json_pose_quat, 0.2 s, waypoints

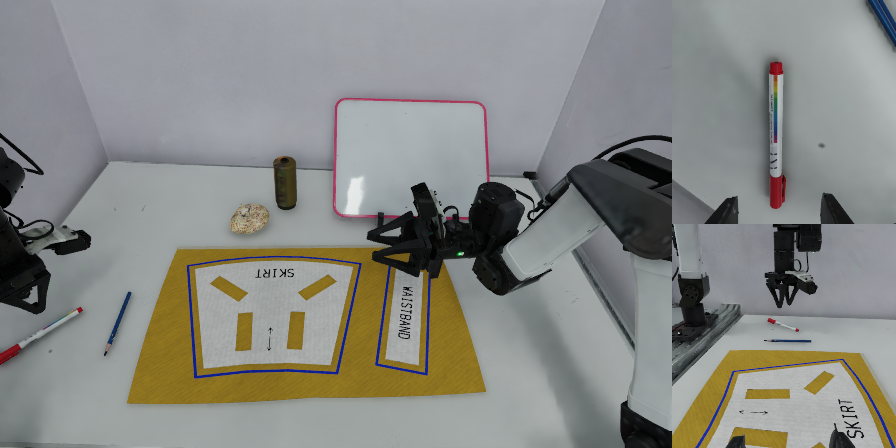R 312 -95 156, -7 100 0, 100 7 0, 40. L 273 449 88, 0 1 -100, -65 -76 0, 43. Camera -178 16 620, 76 -6 -65, -5 -100 4
{"right": {"position": [0.312, -0.095, 0.156], "rotation": [0.518, -0.481, -0.517, -0.483], "gripper": 0.040}, "left": {"position": [0.273, 0.449, 0.088], "rotation": [0.003, -0.938, 0.346, 0.001], "gripper": 0.043}}

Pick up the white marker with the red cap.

{"left": {"position": [0.269, 0.457, 0.091], "rotation": [-0.001, -0.935, 0.354, 0.001], "gripper": 0.044}}
